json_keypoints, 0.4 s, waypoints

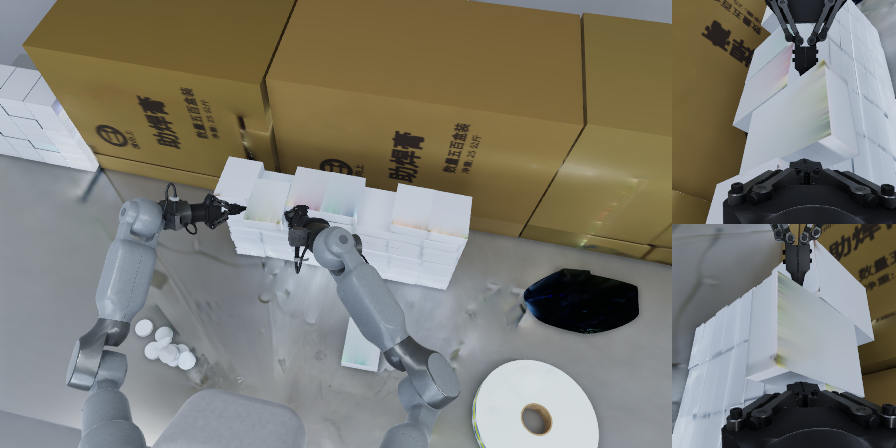R 712 143 315, 55 59 -59, 69 7 72, 2. L 703 253 317, 57 -68 -46, -69 -8 -72, 2. Camera 7 -169 1511, 50 12 -86, 22 -98 -1
{"right": {"points": [645.9, 72.1, 385.6, 704.6, 142.0, 307.0, 719.7, 143.6, 322.6]}, "left": {"points": [634.7, 334.5, 372.8, 695.2, 251.9, 309.1, 710.3, 253.7, 324.9]}}

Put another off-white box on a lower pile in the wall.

{"right": {"points": [599.2, 64.4, 386.2, 657.1, 134.5, 307.2, 672.9, 136.2, 323.4]}, "left": {"points": [593.3, 342.0, 370.7, 653.4, 259.5, 306.5, 668.9, 261.3, 322.7]}}
